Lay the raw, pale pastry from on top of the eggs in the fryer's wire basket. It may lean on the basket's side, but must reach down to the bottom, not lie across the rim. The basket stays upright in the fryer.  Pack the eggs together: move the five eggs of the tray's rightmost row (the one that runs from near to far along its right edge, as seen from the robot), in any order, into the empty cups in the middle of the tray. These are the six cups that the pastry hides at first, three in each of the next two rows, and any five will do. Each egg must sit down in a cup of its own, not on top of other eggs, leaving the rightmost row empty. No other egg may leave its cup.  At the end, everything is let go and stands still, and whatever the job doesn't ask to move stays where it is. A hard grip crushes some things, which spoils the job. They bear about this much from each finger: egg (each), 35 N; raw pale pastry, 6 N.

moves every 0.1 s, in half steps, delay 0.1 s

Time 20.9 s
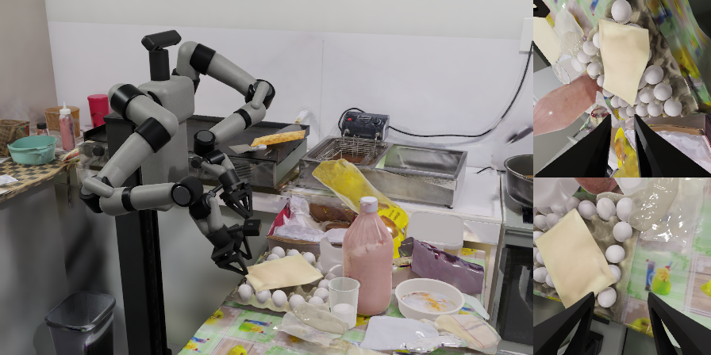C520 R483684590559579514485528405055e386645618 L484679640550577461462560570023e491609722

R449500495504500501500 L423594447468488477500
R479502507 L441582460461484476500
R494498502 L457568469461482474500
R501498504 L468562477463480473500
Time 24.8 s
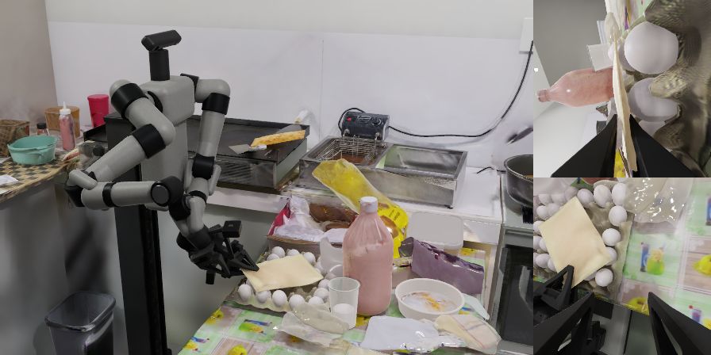C520 R476684589559579516485530406055e378642619 L494706622586517451491598518011e448660716

L500486523493518488500
L501478527492520484500e503524573
L501470527492520484500e503520573
L504472524495514491500
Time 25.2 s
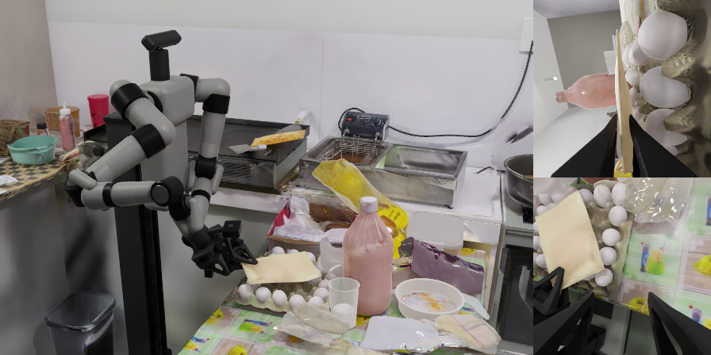C520 R476684589559579516485530406055e378642619 L494701626580506440502599512011e449663726

L502474518497512492500
L503474509498508494500
L501478504e489508521
L502486499e483508512
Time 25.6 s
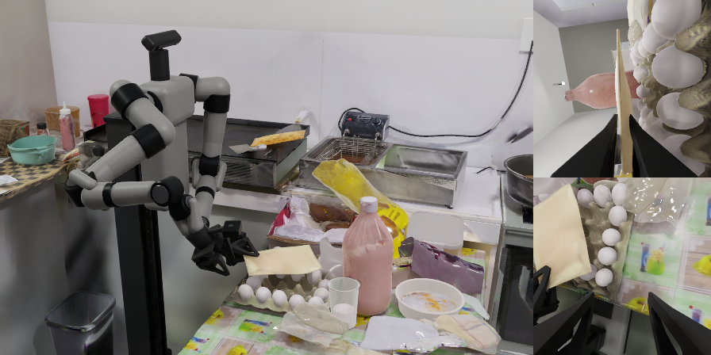C520 R476684589559579516485530406055e378642619 L494697628576502435507599511011e450665733

hold
hold
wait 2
L502484499499500504500
L504468499499500509500
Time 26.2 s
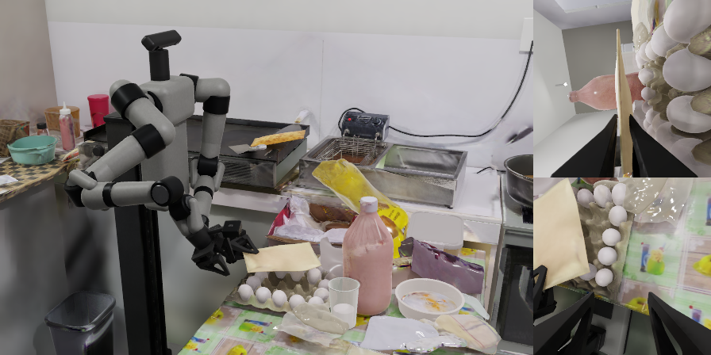C520 R476684589559579516485530406055e378642619 L494697629576504435504599511011e450665735

L508434497497498516500
L514410497496494523500
L519382495495494527500e540484515
L522376496496494531500
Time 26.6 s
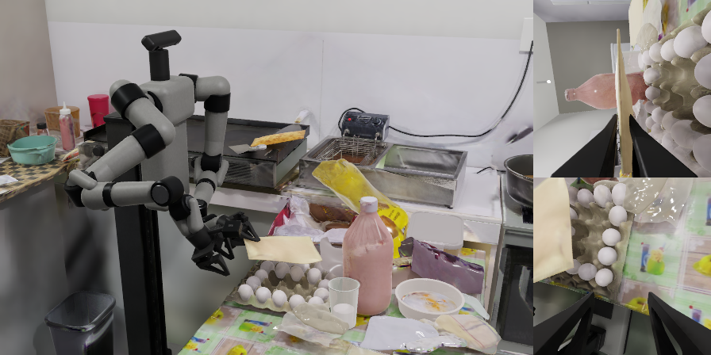C520 R476684589559579516485530406055e378642619 L496681627576517437486598510011e455663738

L525366499498494524500
L530364502500496519500
L537360503503498514500
L539354503503498509500
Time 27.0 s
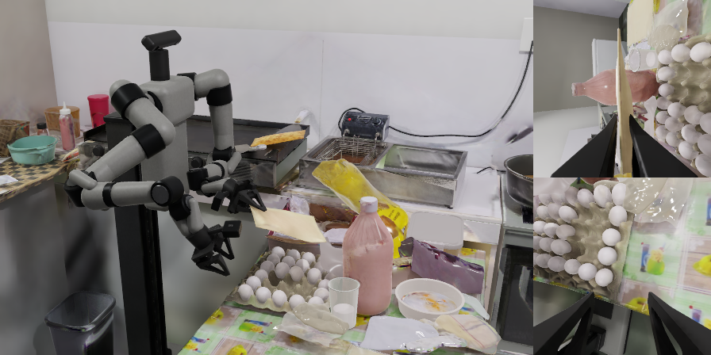C520 R476684589559579516485530406055e378642619 L501657628573533440468594513011e468655736

L540354505504498505500
L538356505506500504500
L544358510505500502500
L550356516505498502500
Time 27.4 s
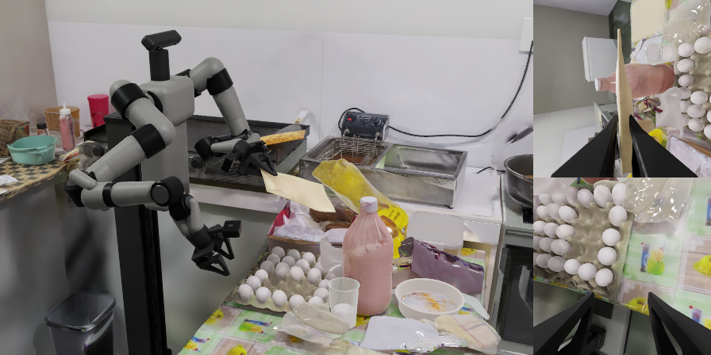C520 R476684589559579516485530406055e378642619 L511627630571542443461590519011e485638733

L555376533504498501500
L563390550504498499500
L576438575504496499500
L580466592501496496500e516478598
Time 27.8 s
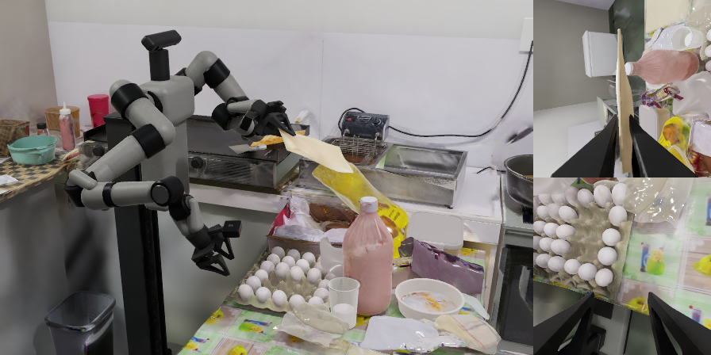C520 R476684589559579516485530406055e378642619 L522608639572542445461590519011e492629739

L584492603498494494500e501496614
L588504608498494494500
L582508609496494495500
L579516607497494497500
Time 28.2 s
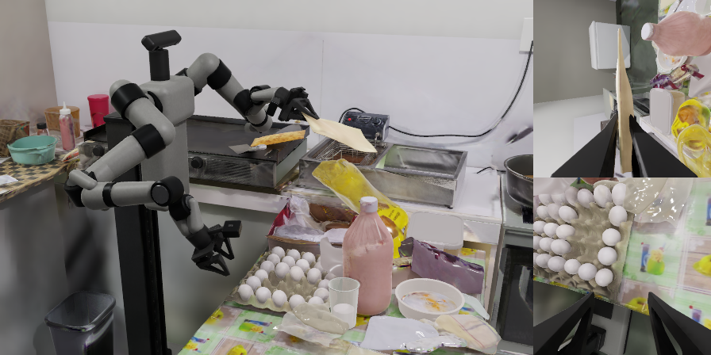C520 R476684589559579516485530406055e378642619 L540605661576537446465592515011e491628760

L577516606497494497500
L575512607497494497500e486402631
L570510611499492496500e483350636
L572490629499484492500
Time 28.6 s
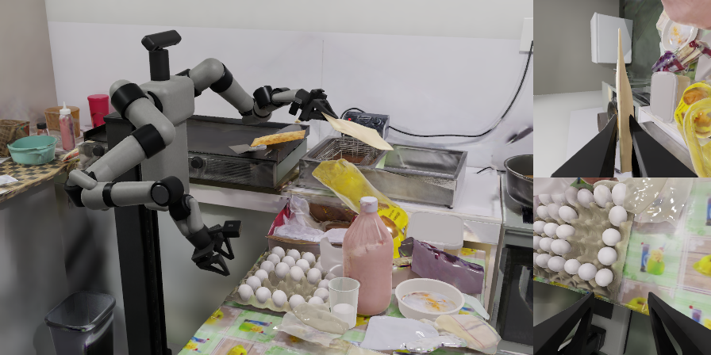C520 R476684589559579516485530406055e378642619 L558609685579535449465593509011e484618783

L560490631500480494500
L539514620500482500500
L529524628504478505500
L528510637504472501500
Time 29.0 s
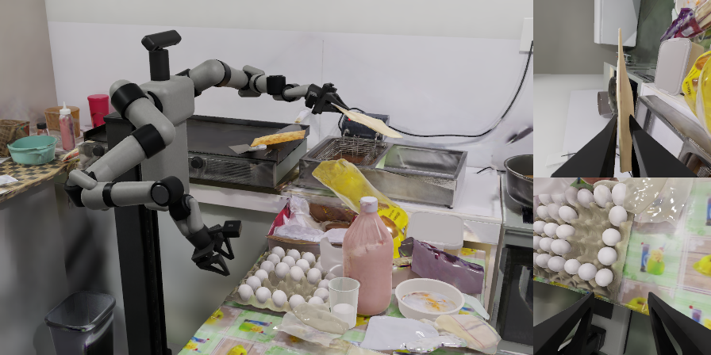C520 R476684589559579516485530406055e378642619 L566610708584535459463593503011e477597797

L519518636506472504500
L515524635504470505500
L515532641505466509500
L514526644505464509500
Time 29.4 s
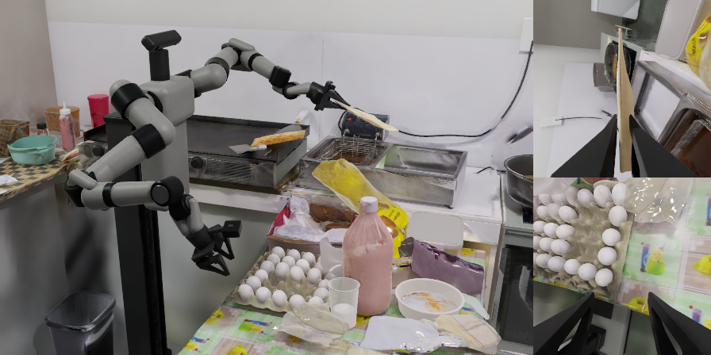C520 R476684589559579516485530406055e378642619 L569616735589540478459591496011e467576801

L506522634503466508500
L503522631503466508500
L500526617503468509500e475488503
L500524604501470508500e481500505
